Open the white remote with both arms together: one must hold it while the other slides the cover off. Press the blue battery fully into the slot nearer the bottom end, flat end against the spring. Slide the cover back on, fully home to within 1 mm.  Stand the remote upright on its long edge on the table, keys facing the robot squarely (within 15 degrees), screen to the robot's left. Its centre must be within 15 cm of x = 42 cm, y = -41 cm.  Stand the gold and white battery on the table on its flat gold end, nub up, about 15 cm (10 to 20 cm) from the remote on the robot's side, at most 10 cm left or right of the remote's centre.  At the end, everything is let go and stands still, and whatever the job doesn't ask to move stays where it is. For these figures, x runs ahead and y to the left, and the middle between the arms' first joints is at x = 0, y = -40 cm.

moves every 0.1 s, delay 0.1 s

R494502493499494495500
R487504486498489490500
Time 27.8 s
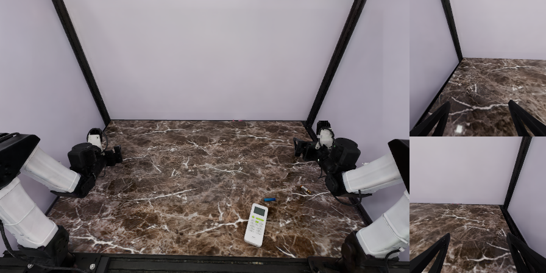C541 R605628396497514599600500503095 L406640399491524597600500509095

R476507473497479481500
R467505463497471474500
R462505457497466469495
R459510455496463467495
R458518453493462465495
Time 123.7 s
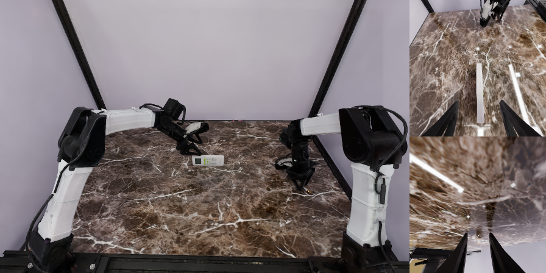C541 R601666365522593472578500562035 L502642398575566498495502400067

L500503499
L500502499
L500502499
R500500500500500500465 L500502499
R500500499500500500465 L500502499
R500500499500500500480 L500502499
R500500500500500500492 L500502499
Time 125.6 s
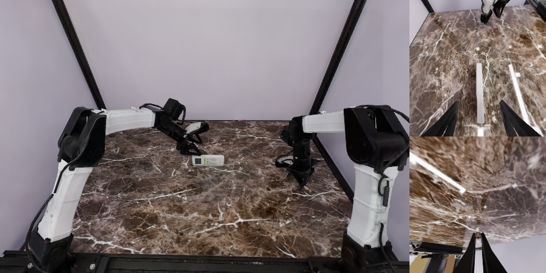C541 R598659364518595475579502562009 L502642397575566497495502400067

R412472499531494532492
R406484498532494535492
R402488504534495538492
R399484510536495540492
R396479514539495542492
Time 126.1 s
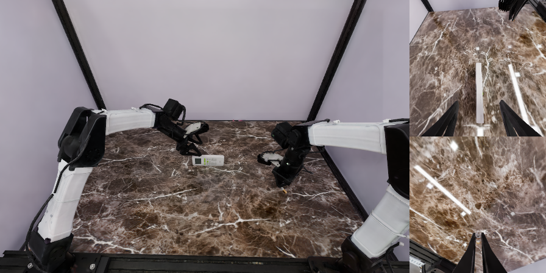C541 R571654358488599506572505570009 L502643397575567497495501400067

R394473516540496544492
R393468517541496545492
R392462518541496547492
R391457519542497549492
R390455518543497550492
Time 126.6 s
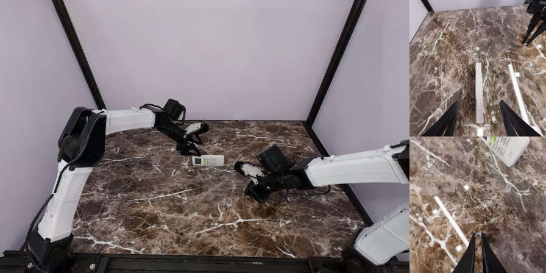C541 R539657354451580535563504578009 L502643397575567497495501400067

R407464516537499544492
R423469513533499539492
R443473512527501532492
R464481510520501525492
R481482508513502517492
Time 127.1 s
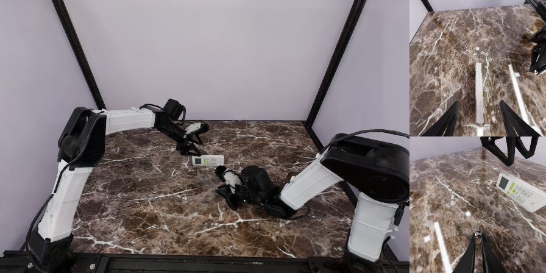C541 R515658358429548551559500581009 L502643397575567497495501400067

R490482506508502511492
R493483504506502507492
R493483503505501506492
R493483503505501506492
R493483502505501506492
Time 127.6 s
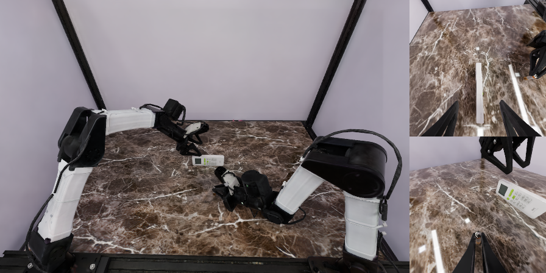C541 R514658359427541554560500580009 L502643397575566497495501400067

R493484502505500506492
R493486501504500505492
R495489501503500504492
R497494501
R499497501
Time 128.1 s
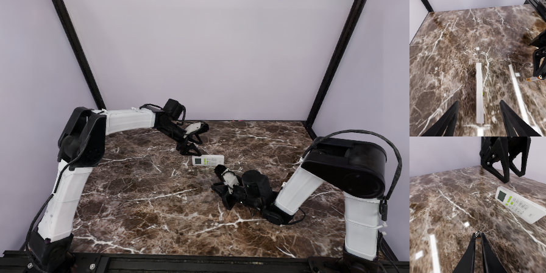C541 R512655359425535556560499580009 L502643397575566497495501400067

hold
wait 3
R500504500
R500508500
R500510500
R500508500
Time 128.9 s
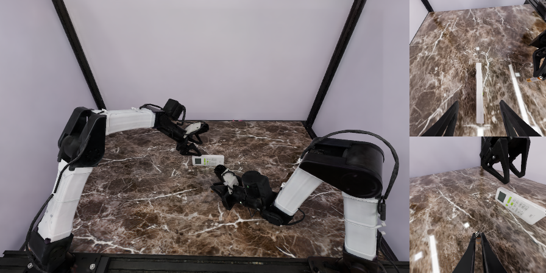C541 R512656359425535556560499580009 L502643397575566497495501400067

R499504501
hold
R499498501
R499497501
R499497501
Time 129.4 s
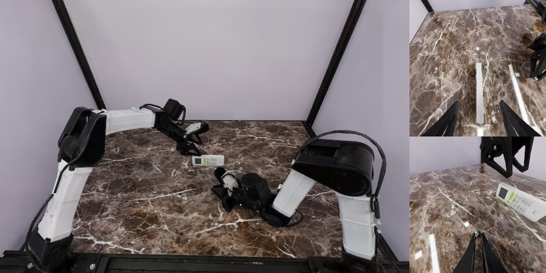C541 R512658359425535556560499580009 L502643397575566497495501400067

R499498501
hold
hold
hold
R500500500500500500522
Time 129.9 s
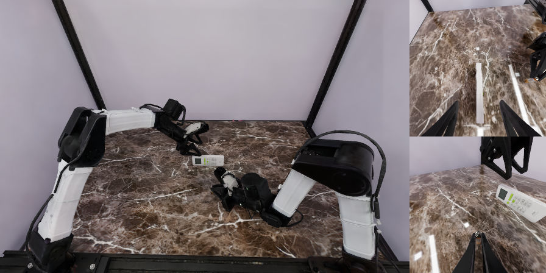C541 R512657359425535557560499580009 L502643397575566497495501400067

R500500500500500500522
R500500500500500500519
hold
hold
hold
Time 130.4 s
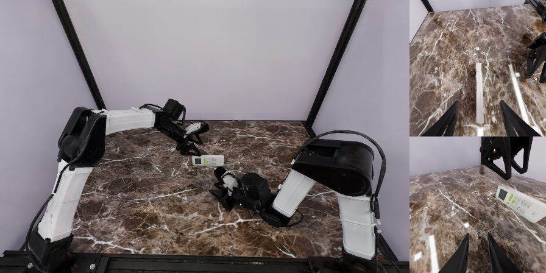C541 R512657359425534557560499580029 L502643397575566497495501400067

hold
R500500500500500500525
R501500500500500500525
R508495495499500500517
R514490490
R520480486
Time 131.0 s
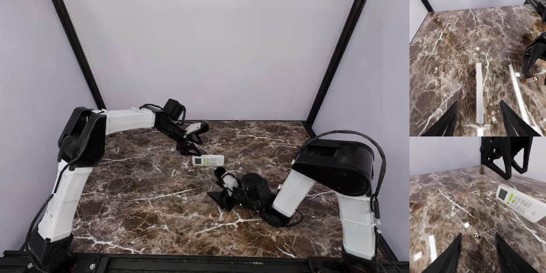C541 R512658359425535556560499580054 L502643397575566497495501400067

R521466485
R517463488
R515470490
R511490492498500497500
R509506493497500494500
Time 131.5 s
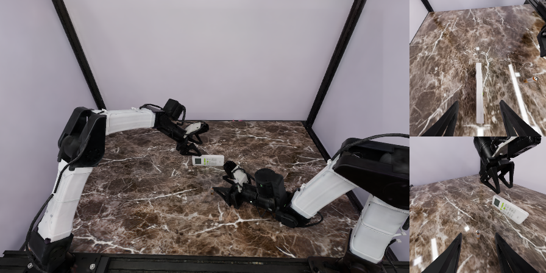C541 R517644355424529558560500580054 L502643397575566497495501400067

R507512495496500494500
R507511495497500495500
R506508496498500496500
R505505496499500497500
R504503497
